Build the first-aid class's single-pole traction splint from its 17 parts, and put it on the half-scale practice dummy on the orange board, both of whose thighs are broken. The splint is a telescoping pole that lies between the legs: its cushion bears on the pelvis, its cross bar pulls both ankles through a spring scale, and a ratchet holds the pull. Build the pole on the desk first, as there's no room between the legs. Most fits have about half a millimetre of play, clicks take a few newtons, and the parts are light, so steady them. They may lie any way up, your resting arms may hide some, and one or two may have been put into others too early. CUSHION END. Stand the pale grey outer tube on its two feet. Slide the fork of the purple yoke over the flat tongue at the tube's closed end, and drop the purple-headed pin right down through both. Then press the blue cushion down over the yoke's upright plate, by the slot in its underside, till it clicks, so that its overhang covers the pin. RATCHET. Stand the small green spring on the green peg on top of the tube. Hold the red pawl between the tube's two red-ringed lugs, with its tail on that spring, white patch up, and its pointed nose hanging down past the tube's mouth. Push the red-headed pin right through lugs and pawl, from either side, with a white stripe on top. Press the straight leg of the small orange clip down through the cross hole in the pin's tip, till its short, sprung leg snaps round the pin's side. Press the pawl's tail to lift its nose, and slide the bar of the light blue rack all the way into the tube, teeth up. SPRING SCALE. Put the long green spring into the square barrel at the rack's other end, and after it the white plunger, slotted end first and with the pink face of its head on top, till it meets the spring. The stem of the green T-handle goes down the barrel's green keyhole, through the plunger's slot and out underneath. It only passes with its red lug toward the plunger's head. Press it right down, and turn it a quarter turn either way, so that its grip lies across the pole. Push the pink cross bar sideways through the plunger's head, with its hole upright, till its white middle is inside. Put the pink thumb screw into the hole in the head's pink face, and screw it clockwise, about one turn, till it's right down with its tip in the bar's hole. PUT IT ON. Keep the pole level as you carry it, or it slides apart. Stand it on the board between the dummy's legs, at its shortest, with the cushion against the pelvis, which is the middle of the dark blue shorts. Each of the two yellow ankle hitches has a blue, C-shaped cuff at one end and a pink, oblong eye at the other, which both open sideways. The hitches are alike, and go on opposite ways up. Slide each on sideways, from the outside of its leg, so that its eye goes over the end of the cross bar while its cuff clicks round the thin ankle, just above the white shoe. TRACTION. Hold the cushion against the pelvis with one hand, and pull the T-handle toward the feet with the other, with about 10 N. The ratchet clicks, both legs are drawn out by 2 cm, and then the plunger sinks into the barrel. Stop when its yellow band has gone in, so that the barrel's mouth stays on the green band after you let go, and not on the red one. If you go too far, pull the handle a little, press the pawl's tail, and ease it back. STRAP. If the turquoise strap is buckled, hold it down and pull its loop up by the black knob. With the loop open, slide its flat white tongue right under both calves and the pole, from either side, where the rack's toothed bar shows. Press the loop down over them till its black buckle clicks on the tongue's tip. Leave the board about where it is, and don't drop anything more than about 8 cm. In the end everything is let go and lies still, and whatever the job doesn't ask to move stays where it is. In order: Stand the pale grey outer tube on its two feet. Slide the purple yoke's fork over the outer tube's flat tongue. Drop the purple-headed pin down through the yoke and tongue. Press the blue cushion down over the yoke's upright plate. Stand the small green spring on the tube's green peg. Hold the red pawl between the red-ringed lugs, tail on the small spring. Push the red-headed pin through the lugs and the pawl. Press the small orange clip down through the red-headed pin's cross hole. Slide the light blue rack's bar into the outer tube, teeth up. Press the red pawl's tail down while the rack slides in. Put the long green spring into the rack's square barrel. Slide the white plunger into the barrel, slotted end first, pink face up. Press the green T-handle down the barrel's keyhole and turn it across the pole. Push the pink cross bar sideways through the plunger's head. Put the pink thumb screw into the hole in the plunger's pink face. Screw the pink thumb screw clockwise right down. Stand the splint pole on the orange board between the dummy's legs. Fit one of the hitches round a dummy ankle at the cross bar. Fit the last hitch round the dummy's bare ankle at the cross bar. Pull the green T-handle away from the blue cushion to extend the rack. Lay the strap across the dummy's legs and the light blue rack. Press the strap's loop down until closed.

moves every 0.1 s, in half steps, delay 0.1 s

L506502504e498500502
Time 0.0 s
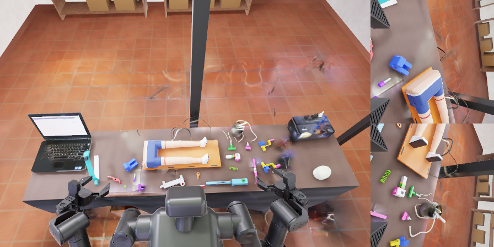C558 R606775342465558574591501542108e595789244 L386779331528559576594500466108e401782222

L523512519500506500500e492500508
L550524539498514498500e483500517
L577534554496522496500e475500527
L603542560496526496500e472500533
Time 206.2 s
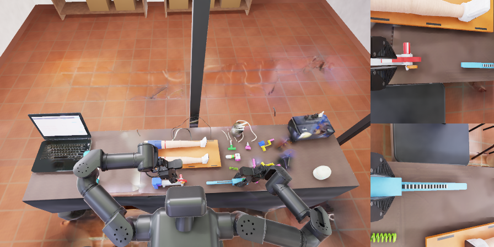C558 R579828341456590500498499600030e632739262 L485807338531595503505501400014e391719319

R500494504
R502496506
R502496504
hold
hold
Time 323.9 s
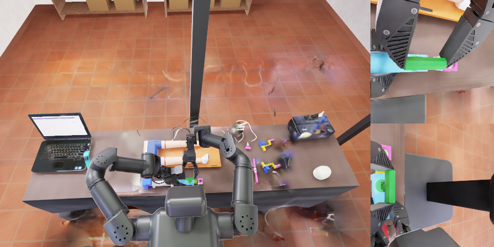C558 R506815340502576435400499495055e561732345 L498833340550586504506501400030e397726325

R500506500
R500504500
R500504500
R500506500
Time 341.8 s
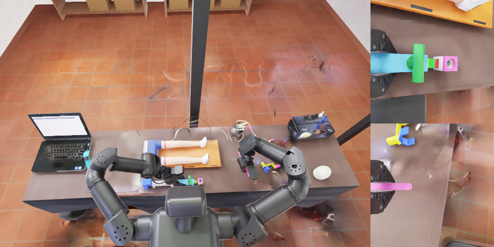C558 R592818356532595505410532471012e612704315 L498833340550586504506501400030e397726325

R380526429499466478490e426492570
R395522404497468478490e422502568
R412516387493470478490e422510564
R435506378491472479490e425516558
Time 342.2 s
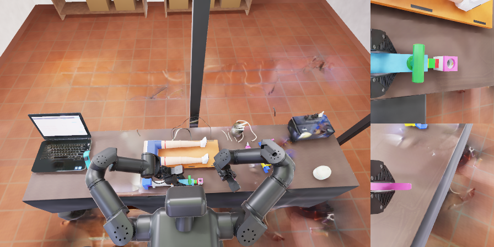C558 R572821339546588513424546454012e598703328 L498833340550586504506501400030e397726325

R454496383491474481490e429520548
R474488394493478482490e438522539
R487486411495482484490e446522531
R494486432495486490490e459516522
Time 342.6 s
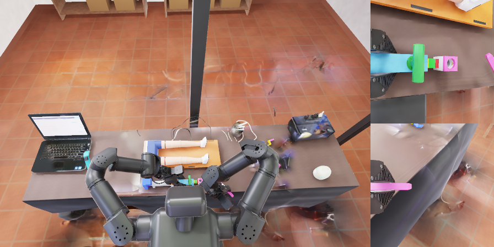C558 R566819319555582517439553442012e586706336 L498833340550586504506501400030e397726325

R498490460496492494490e477510513
R499496486e490504505
R498500496
hold
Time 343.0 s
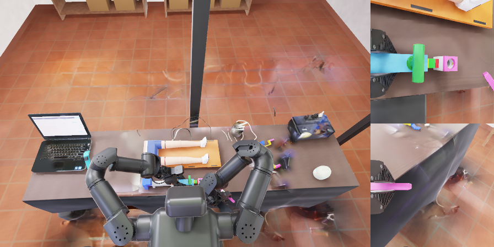C558 R566818314556581518442554439012e583708338 L498833340550586504506501400030e397726325

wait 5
R485512487496508508490e510508499
R442538459488530529490e534530494
R389560438483556551490e565556486
R351560442481574563490e584574475
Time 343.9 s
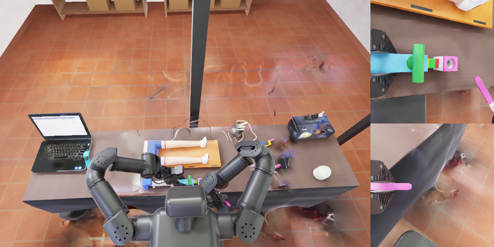C558 R554825306541591502422536450012e589713336 L498833340550586504506501400030e397726325

R344544467482578565490e586576465
R370524501487570553490e574562460
R421510514492548532490e548540471
R469504510497520512490e521518487
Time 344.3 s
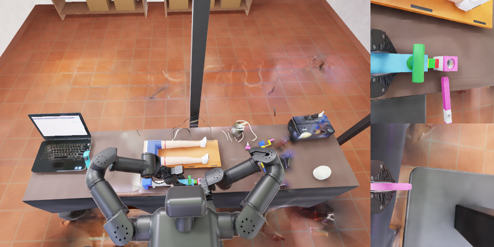C558 R527831303501598482400499491012e601724331 L498833340550586504506501400030e397726325

R494502504
hold
hold
hold
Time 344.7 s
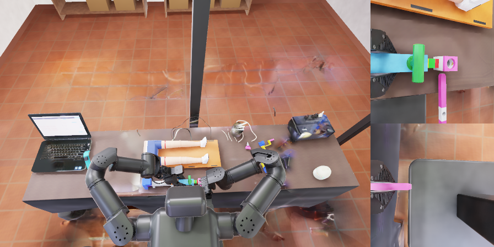C558 R526831304500598482400498492012e603726330 L498833340550586504506501400030e397726325

hold
R500500504
R500500504
R500500506
R500500506
R500498506
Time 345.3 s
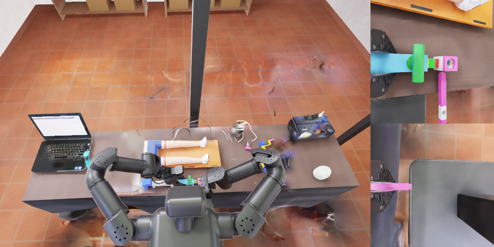C558 R526831305500598482400498492012e603726330 L498833340550586504506501400030e397726325

R500498506
R500498508
R500500508
R500500508
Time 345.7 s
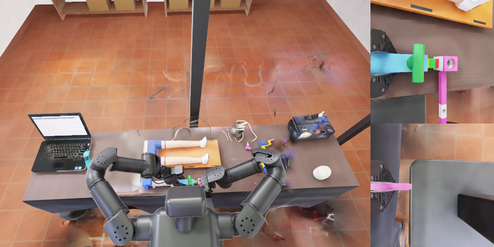C558 R526831306499598482400498492012e603726330 L498833340550586504506501400030e397726325

R500498506
R500498506
R500498506
R500500508
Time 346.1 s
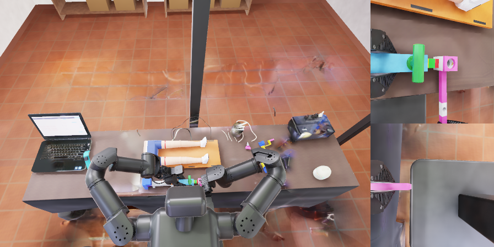C558 R526831306499598482400498492012e603725330 L498833340550586504506501400030e397726325

R500500508
R500498506
R498498506
R498500506
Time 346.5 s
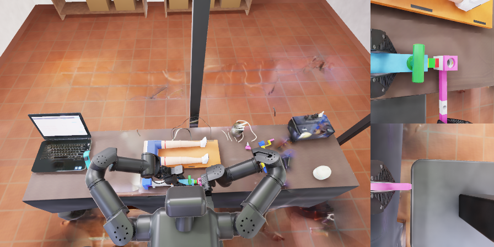C558 R526831307499598482400498493012e603725330 L498833340550586504506501400030e397726325

R500500508
R500500506
R500500508
R499500510
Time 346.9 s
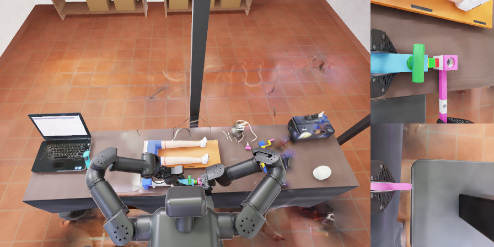C558 R526831308499598482400498492012e603725330 L498833340550586504506501400030e397726325

R499500512
R497500514
R497500514
R497500514
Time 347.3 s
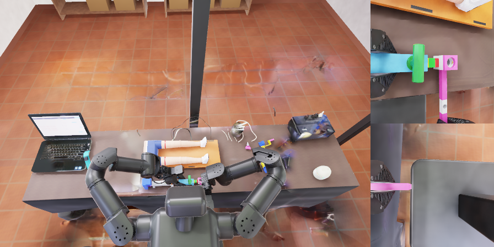C558 R526831308499598481400498492012e603725330 L498833341550586504506501400030e397726325

R499500514
R499500510
R499500510
R500500508
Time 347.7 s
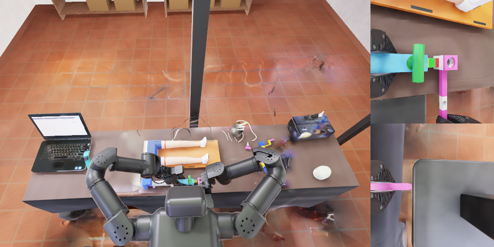C558 R526831310499598482400498493012e603725330 L498833341550586504506501400030e397726325

R500500508
R500500508
R500500508
R500500508
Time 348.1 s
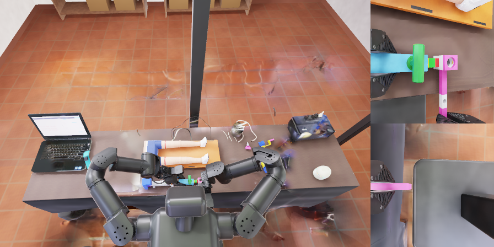C558 R526831311499598482400498493012e602725330 L498833341550586504506501400030e397726325

R499500510
R499498510
R499498510
R500500508
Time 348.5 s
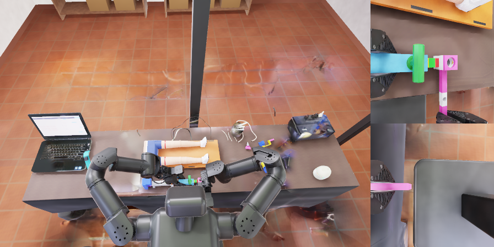C558 R526831312499598482400498493012e602725331 L498833341550586504506501400030e397726325

R499500510
R499500510
R500500508
R500500508
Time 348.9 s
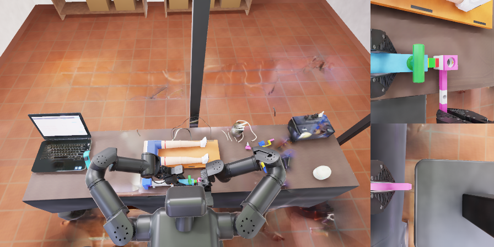C558 R526831313499598482400498493012e602724331 L498833341550587504506501400030e397726325

R500500508
R500500508
R500498508
R499498510
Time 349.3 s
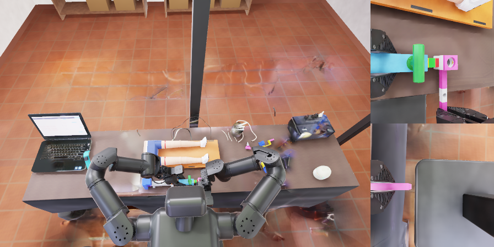C558 R526831314499598482400498493012e602724331 L498833341550587504506501400030e397726325

R500500508
R500500506
hold
hold
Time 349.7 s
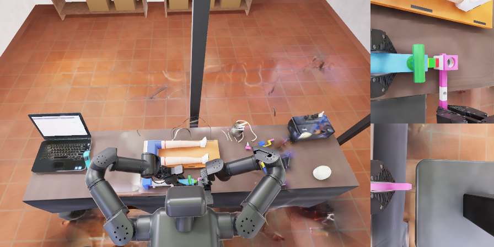C558 R526831315499598482400498493012e602724331 L498833341550587504506501400030e397726325

R497500514
R497500526
R497500526
R497498524
R499498522
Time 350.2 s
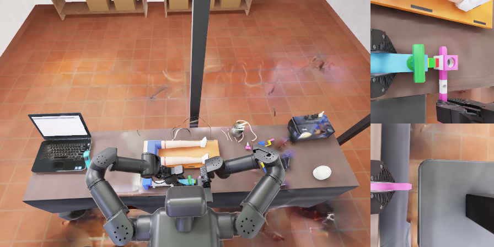C558 R525831319499598482400498493012e601724332 L498833340550587504506501400030e397726325

R499498522502500502490
R497500520
R497500520
R497500516
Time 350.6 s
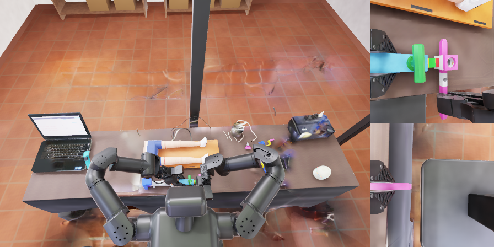C558 R525831323499598483400497493012e601723332 L498833340550587504506501400030e397726325

R497500514
R499498512
R499498512
R497500512
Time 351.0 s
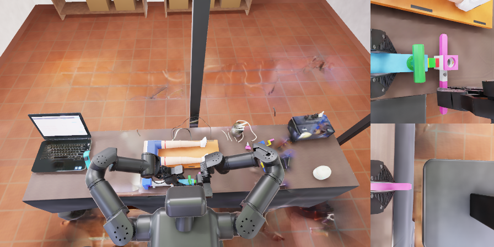C558 R525831325499598482400497492012e600723332 L498833340550587504506501400030e397726325

R497500514
R499500510
R500500508
R498500508
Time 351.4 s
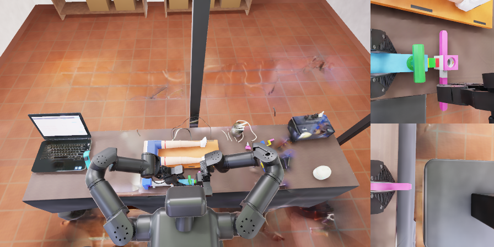C558 R525831327498598483400497492012e599723333 L498833340550587504506501400030e397726325

R498498508
R500498506
R500500506
R500500506
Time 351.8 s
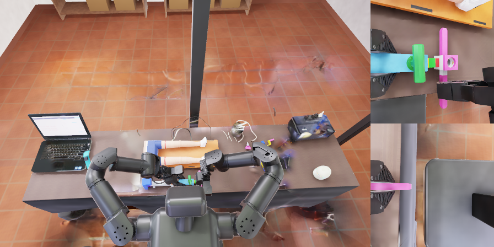C558 R525831328498598483400497493012e599723333 L498833340550587504506501400030e397726325

R500500506
R498500506
R498500508
R500498506
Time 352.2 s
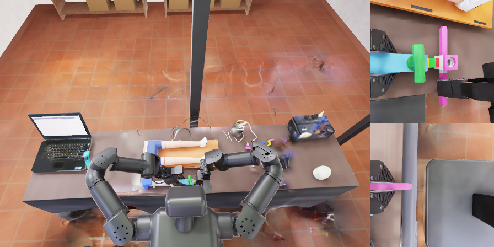C558 R525831329499599483400497493012e599723333 L498833340550587504506501400030e397726325

R500498504
R500500506
R500500508
R498500506
